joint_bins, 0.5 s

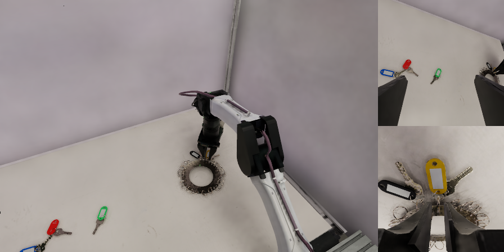R joints -4 146 132 -72 5 40, 484 -333 27, 8 -9 -99, -71 -71 0, 18. L joints -5 44 51 -16 6 -30, 293 246 323, 96 -19 -20, -6 -87 50, 86. Camera -33 0 714, 67 -33 -66, -44 -90 0

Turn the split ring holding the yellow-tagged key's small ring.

128 128 129 126 128 128 0 128 128 128 128 128 128 255
